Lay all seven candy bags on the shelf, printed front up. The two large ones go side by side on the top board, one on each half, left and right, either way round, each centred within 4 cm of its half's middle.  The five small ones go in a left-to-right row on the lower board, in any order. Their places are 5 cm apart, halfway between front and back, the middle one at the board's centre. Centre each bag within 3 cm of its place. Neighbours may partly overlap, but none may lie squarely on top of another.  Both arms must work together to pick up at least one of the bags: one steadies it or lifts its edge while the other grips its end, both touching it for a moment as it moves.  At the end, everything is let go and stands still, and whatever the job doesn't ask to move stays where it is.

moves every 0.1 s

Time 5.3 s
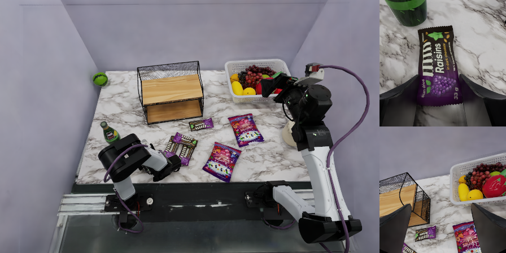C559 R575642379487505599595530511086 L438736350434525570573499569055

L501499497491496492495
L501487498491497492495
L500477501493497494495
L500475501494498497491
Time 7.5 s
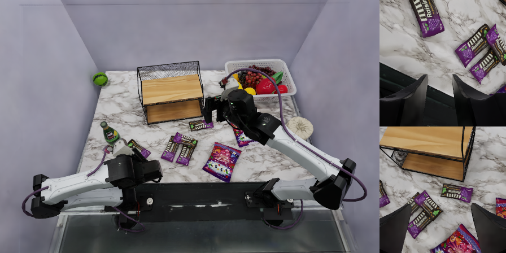C559 R518671370454542578588511546086 L448704325484573566576466555035

R428522489494489488500 L461473470470504506500
R427526488494489488494 L467483476472506508500
R426528487493489488494 L475487481474509507500
R426529485493489489493 L478487488479512504500
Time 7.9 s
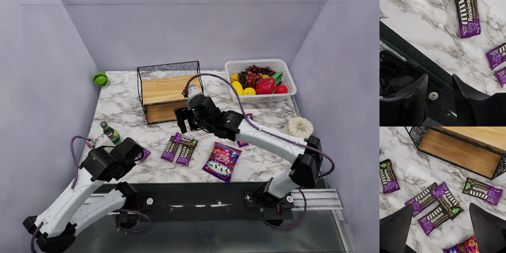C559 R493683365449556566581504559080 L433699318471585543572489569035

R425529484493488489500 L479484495484513503500
R426532483493488490500 L477476506491515502500
R426534481492487490500 L475468519498517503500
R427540478492485490500 L474449540511520504511
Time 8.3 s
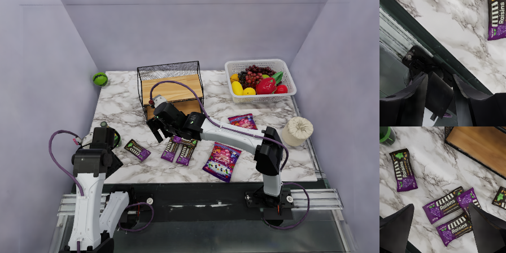C559 R468696361448566554572500569078 L422694314465589528569504573036

R429543476492484490500 L473435557522523507511
R437548476492485491500 L483425576532526508515
R444551477493485492500 L491421588539527509508
R461549483495488494500 L507423597542527508513
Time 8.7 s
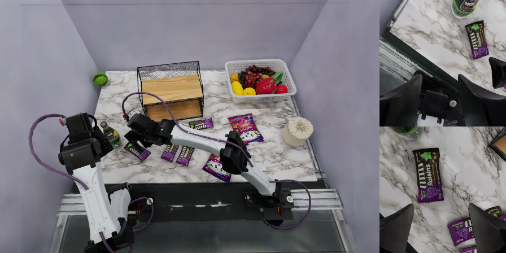C559 R446714355447574541562500579078 L415678328465579549578496562053

R473545489497491495500 L517424602545524506508
R485532494499494497500 L528424605547522505507
R488518499501497501500 L533421605549518503500
R490502500502498503500 L535420600549515501500
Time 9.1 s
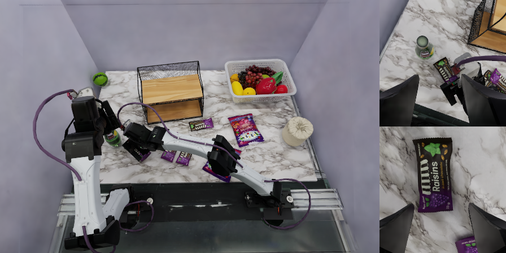C559 R443728353451579536558499581078 L422665353476558578591486539061

R490493500502498504500 L534422595547512499500
R492493499502498503500 L531430582542509498500
R494494499501498502500 L529435571538508498500
R494494499501498502500 L524443554533507498500
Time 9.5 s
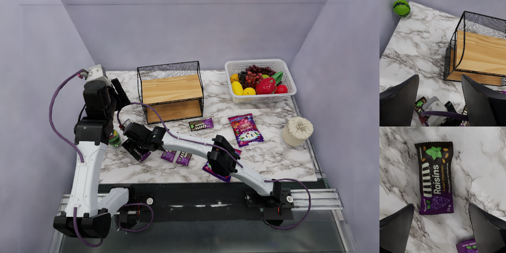C559 R442728353450578537558500581078 L430654376483534592594479526061

R494494499501498502500 L519447541529506498500
R494494499501498502500 L513455525523505497500
R494494499 L510460516519504497500
R495495500 L509468511515504498500
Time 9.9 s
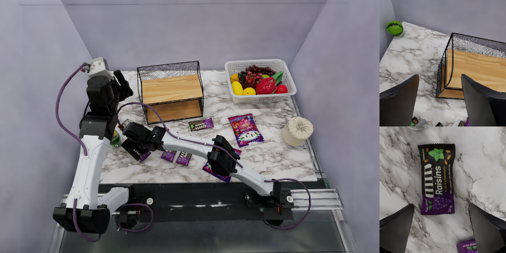C559 R441726353448577536557500582078 L431649382483523596595476522061

R497498500 L509473509513504498500
L509475508511505498500
L509477507510505498500
L508478506509504498500
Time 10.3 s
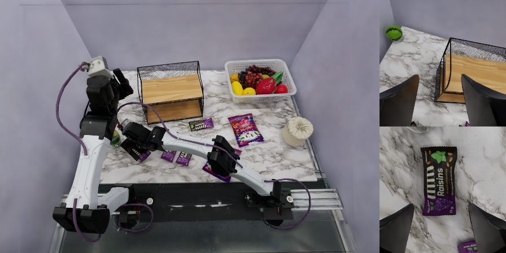C559 R440726353447577536557500582078 L432647383484519597595475521061

L507481505508504498500
L506484504507503499500
L504488503505502499500
L502492501503501499500
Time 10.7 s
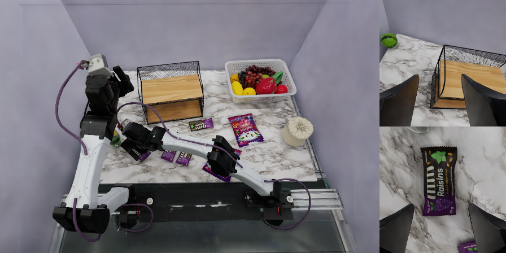C559 R440726353447577536557500582078 L433643384487514598595473517061

L501496500
hold
hold
hold
R495512501500501500495
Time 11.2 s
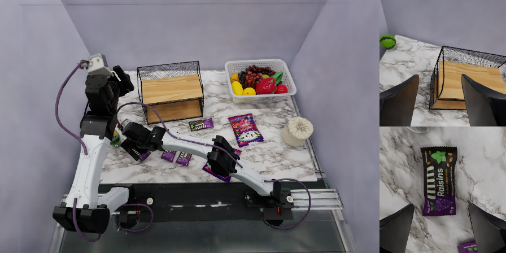C559 R440726353447577536557500582078 L433643384487513598595472516061

R490524502500501500495
R491531501
R494531500
R497520499
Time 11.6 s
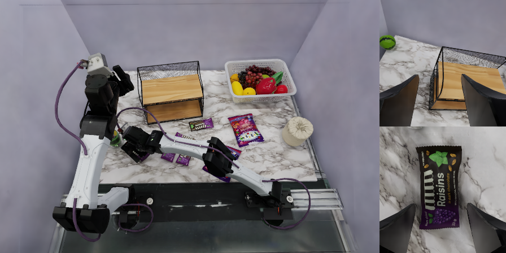C559 R438735353448578536557500582074 L433642384487512598595472516061

R498513499
R501513498 L499502500
R505515496 L499502500
R507514495
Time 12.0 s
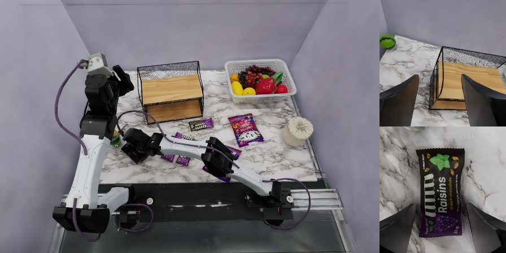C559 R437738354446575537557500582074 L433642384487513598595472516061

R511517493
R511519493498501497495
R512521493498501496495
R512521493497500495491
